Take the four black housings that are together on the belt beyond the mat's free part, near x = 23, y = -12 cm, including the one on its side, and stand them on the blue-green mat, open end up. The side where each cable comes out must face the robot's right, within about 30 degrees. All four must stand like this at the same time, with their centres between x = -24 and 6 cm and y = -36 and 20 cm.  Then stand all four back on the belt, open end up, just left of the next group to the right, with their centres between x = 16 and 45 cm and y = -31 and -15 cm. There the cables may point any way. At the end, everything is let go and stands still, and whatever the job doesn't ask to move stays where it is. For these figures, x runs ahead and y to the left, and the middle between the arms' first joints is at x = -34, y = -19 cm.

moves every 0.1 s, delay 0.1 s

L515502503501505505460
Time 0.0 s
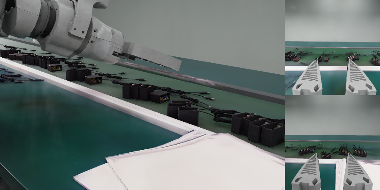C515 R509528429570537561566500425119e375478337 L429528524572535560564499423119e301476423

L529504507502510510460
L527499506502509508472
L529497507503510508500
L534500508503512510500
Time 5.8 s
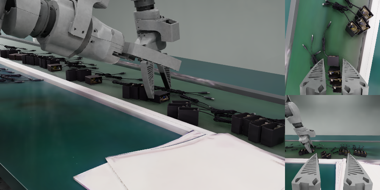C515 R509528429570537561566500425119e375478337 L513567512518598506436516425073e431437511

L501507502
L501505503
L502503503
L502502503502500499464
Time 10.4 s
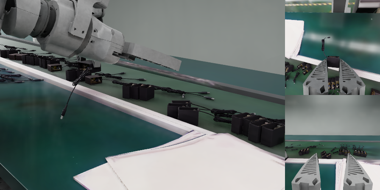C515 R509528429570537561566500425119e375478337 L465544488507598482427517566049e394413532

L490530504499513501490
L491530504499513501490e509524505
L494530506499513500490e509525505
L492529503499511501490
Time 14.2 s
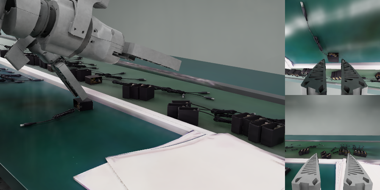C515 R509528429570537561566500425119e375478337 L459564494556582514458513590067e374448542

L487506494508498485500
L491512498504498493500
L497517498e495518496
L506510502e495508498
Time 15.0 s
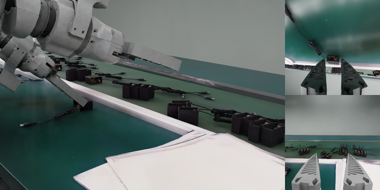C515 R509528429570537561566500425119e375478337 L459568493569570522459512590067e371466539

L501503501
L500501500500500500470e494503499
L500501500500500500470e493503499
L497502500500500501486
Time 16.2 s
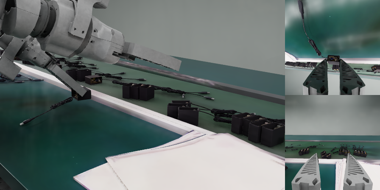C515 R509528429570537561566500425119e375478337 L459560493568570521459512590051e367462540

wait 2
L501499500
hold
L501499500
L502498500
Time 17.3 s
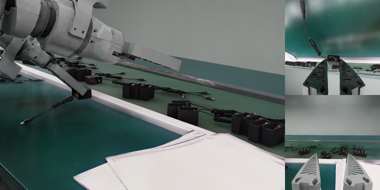C515 R509528429570537561566500425119e375478337 L459560493568570522459512590051e367461540

L502491480490498513490
L507484475488498514490
L507484475489499514490
L506485476489499514490
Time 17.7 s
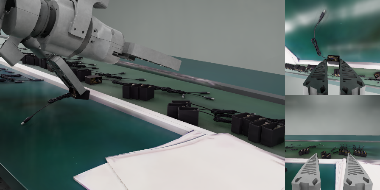C515 R509528429570537561566500425119e375478337 L459558485553584512453518586051e375453541

L507485477489498514490
L508487478489498514490
L507489477488498514490
L506492477488498514490e526472491
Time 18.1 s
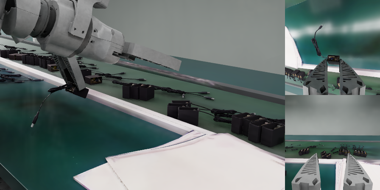C515 R509528429570537561566500425119e375478337 L460553475534594498446522581051e387440540

L506494477489498514490e528476490
L509494478489499514490
L506497476488498515490
L504501475488498515490
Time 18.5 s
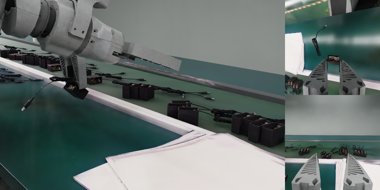C515 R509528429570537561566500425119e375478337 L462551465514597482438523575051e396433537

L503504474488498515490
L502507475488498516490e532509485
L501508474487498516490e534511482
L503509474487498516490
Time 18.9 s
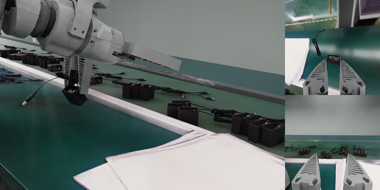C515 R509528429570537561566500425119e375478337 L462553455494593465431521569051e408436532

L503510473487498516490
L501511473487498516490
L501511472487498516490e534528470
L501511472488498516490e534529464
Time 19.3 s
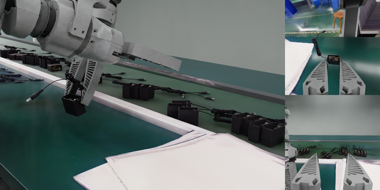C515 R509528429570537561566500425119e375478337 L463557445476582448424517562051e420446524

L503509476489499513490
L501507482492500509490
L499510489496500504490e513511480
L499511494e511501484
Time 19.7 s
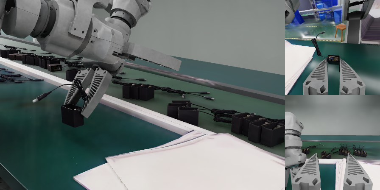C515 R509528429570537561566500425119e375478337 L464561437465570438420513559051e429457513

L503508499
L504505499
L501504498
L499504498e508496489
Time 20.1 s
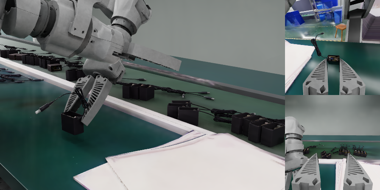C515 R509528429570537561566500425119e375478337 L464564437465570437420513559051e431457509

L500505499e509495487
L505501499
L504502498
L502502499
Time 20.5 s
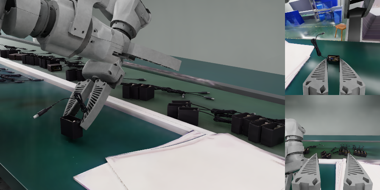C515 R509528429570537561566500425119e375478337 L464566437465570437420513559051e434457506

L500502499e505498491
L499502499e506497489
L504499498500500499521
L504498498500500500521
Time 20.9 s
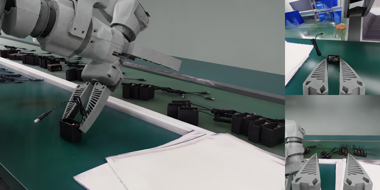C515 R509528429570537561566500425119e375478337 L463568437464569437420513559052e435457503

L502498499500500500516
hold
hold
hold
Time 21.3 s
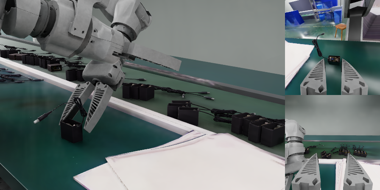C515 R509528429570537561566500425119e375478337 L464568437464569437420513559069e435456503

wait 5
L508484514
L516469529
L520471537503499497540
L516481535507499494540
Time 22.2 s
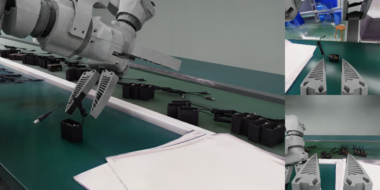C515 R509528429570537561566500425119e375478337 L468560443465569437420513559078e435453504

L514484533508499493527e496460509
L514485534509498492508e495457507
L516482534509499490500
L515484535510499490500
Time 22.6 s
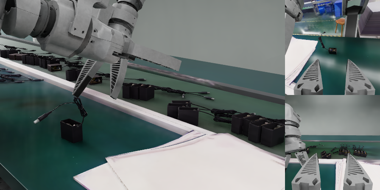C515 R509528429570537561566500425119e375478337 L473554455473578444421515559112e433439508

L515486536510498491500
L515487537511498491500
L515487536510498491500
L515489536510498491500
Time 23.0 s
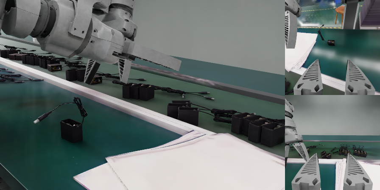C515 R509528429570537561566500425119e375478337 L478549468485588455422517560112e428425511

L515492538511498490500
L514494535510498491500
L514495535510498491500e483483510
L515498537510498490500e482485511
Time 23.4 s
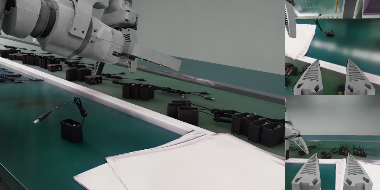C515 R509528429570537561566500425119e375478337 L484546482497594467423519560112e422415513

L515499533509497491500
L514502534510497491500
L515505536510498491500
L513505534509498491500
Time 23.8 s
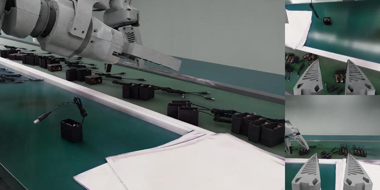C515 R509528429570537561566500425119e375478337 L489547495510597479423521561112e417410516

L514506534509498491500
L514507534510498491500
L513507532509498492500e491503510
L509504520506499495500e493504509
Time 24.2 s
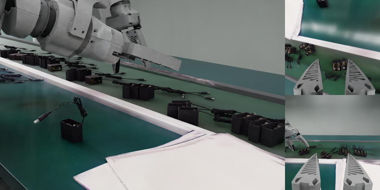C515 R509528429570537561566500425119e375478337 L495549508522597492425523562112e414408517

L506505516504499496500
L505506517505499496500
L506505517505499496500
L506503514504499496500
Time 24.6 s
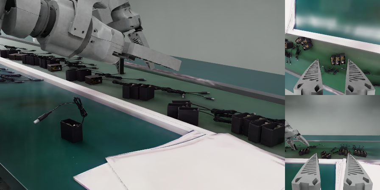C515 R509528429570537561566500425119e375478337 L497551514528596498425523562112e412409520

L505503512503499497500
L504502510503500498500
L504501508503500498500
L503502507
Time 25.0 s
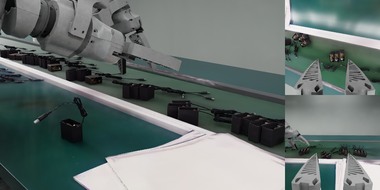C515 R509528429570537561566500425119e375478337 L499552518532595502425523562112e412410520

L503502507502500498500
L503502507502500498500
L503502506
L502501505501500499500
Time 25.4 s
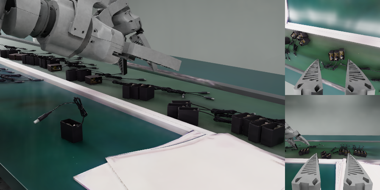C515 R509528429570537561566500425119e375478337 L499553520533594504426524563112e412410520

L501501504
L501501503
L502500503
L501500502
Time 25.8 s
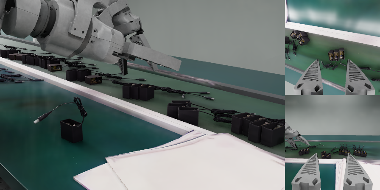C515 R509528429570537561566500425119e375478337 L500553521534594504426524563112e412410520

hold
hold
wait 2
L501515502501498500500
L501530504500496500500
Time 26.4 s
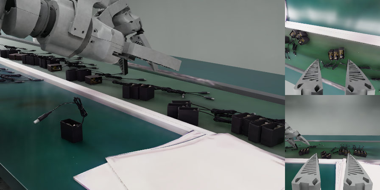C515 R509528429570537561566500425119e375478337 L500554522534594505426524562112e412411521

L499524502
L499518500
L501517500
L500517500
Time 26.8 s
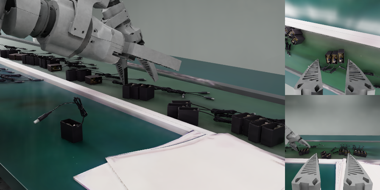C515 R509528429570537561566500425119e375478337 L500562522534594506424524560112e415416521

L499514500
L500509500
L500507500
L501504500
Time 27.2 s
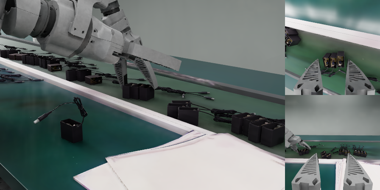C515 R509528429570537561566500425119e375478337 L500567522534594506424524560112e417420521

L500502500
L501501501501500500460
L501501501501500500460
L500501500500500500473e497503503
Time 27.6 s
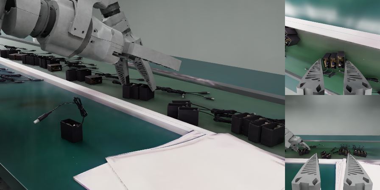C515 R509528429570537561566500425119e375478337 L500568522534594506424524560088e417420521

L499501500500500500485e497502504
L498501500500500500485
L499501500500500500485
L499486500
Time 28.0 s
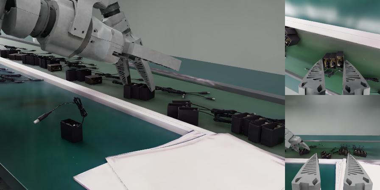C515 R509528429570537561566500425119e375478337 L500568522535594507424524560082e416420522

L499471500
L500460500
L501458500
L501474500
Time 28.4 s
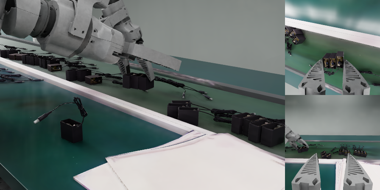C515 R509528429570537561566500425119e375478337 L500558522534594506424524560082e413415522

L501489500
L499498499
L499499498
L499499498
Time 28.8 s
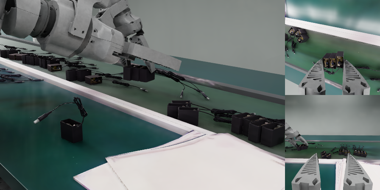C515 R509528429570537561566500425119e375478337 L500553523535594507424524560082e411411522

hold
hold
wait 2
L494487496500509500490
L487474492500517500490
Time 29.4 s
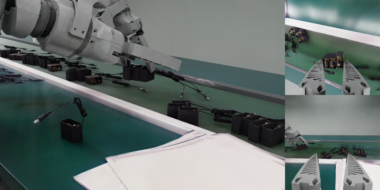C515 R509528429570537561566500425119e375478337 L499552522534594506425524562082e410410522

L485466492500520500490
L486465492500520499490
L484469491500520499490
L482472490500520499490
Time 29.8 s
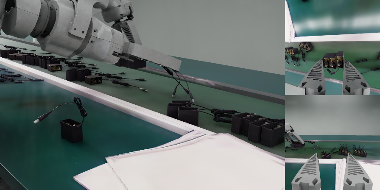C515 R509528429570537561566500425119e375478337 L494541517534594496445524580082e402403522

L480478489500520500490e478491505
L478483488500520500490e479495507
L476490486499520500490
L476493485499520500490
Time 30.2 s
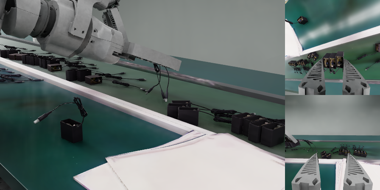C515 R509528429570537561566500425119e375478337 L485533512532594487470523593082e394399523

L474497484500520500490
L473500483500520500490
L472502482499520500490
L471503482499520500490e483507510
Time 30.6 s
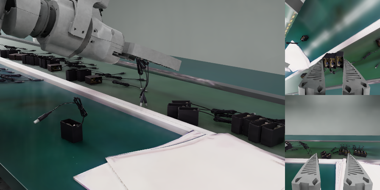C515 R509528429570537561566500425119e375478337 L475532506527594478498523597082e389398525

L471505483499520500490e484509510
L470508483499519500490
L472509486499519500490
L475509488499520501490
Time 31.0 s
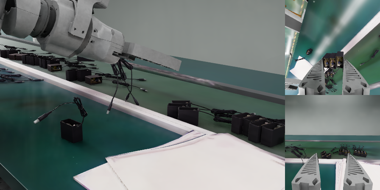C515 R509528429570537561566500425119e375478337 L464534500520594472526523594082e383401528

L473516492499520501490
L470522494499520501490e493515510
L481515494499512500490
L486518499498508500490
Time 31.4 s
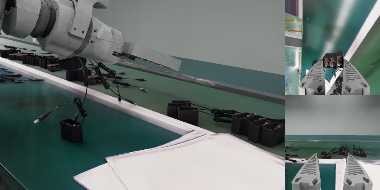C515 R509528429570537561566500425119e375478337 L454540498511594468550523584082e381405531

L484525506499511500490
L480531508499512500490
L488519504499508500490
L490520505499508500490
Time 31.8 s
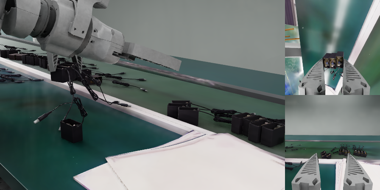C515 R509528429570537561566500425119e375478337 L448549500506594467561523576082e381409533

L488525510499510500490
L486526508499509501490
L489521506499508500490
L492514504499505500490
